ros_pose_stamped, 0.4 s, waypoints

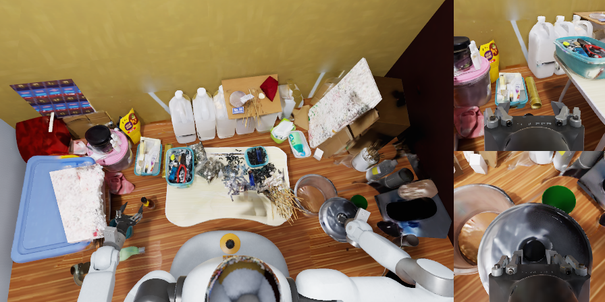R 323 -587 210, 37 -21 -91, -48 -88 1, 40. L 370 451 311, 86 -12 -50, -14 -99 0, 75. Camera 46 39 1593, 43 -2 -90, 0 -100 2
right_pose: {position: {x: 0.3232, y: -0.5872, z: 0.2098}, orientation: {x: 0.946, y: -0.240, z: 0.209, w: 0.056}}
right_gripper: {position: 0.0403}
left_pose: {position: {x: 0.3696, y: 0.4505, z: 0.3105}, orientation: {x: 0.864, y: -0.061, z: 0.498, w: 0.036}}
left_gripper: {position: 0.0746}

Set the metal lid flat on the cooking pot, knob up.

right_pose: {position: {x: 0.4251, y: -0.5141, z: 0.2077}, orientation: {x: 0.959, y: -0.179, z: 0.215, w: 0.038}}
right_gripper: {position: 0.0000}
left_pose: {position: {x: 0.3696, y: 0.4503, z: 0.3105}, orientation: {x: 0.864, y: -0.061, z: 0.499, w: 0.036}}
left_gripper: {position: 0.0755}
